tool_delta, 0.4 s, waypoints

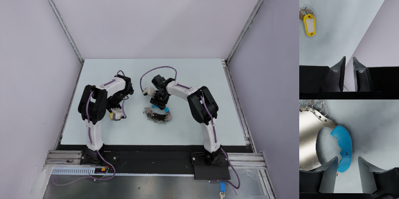R 68 938 521, -24 97 9, 34 -1 94, 44. L -291 865 476, -63 73 -26, -61 -68 -42, 14. Camera 967, -1 86 52, 100 1 0

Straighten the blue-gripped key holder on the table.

R492495513502498501501 L490509509500505495500
